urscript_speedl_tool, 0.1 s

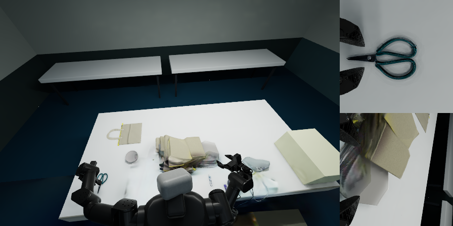R 405 1115 490, -40 56 72, 88 1 48, 92. L -695 1296 330, -1 100 -5, 100 1 2, 42. Camera 1349, -2 73 68, 100 3 0

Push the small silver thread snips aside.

speedl(in_tool([0.000, 0.000, 0.000, 0.00, 0.00, 0.00]), a=5) # right
rq_move(0) # right
speedl(in_tool([0.001, -0.004, -0.007, 0.00, 0.00, 0.00]), a=5) # left
rq_move(140) # left
